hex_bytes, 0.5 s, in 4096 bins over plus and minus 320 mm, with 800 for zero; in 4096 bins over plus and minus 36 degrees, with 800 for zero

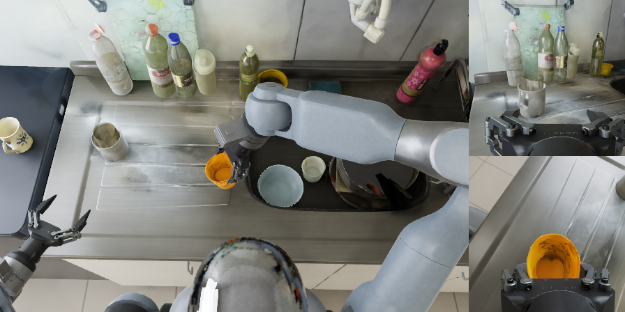R -53 890 397, -36 93 -3, -43 -14 89, 73. L -442 913 320, 38 26 89, 92 1 -40, 103. Camera 1209, -2 90 44, 100 3 0

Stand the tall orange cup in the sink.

68C7767026C280583B719800800800800800800000
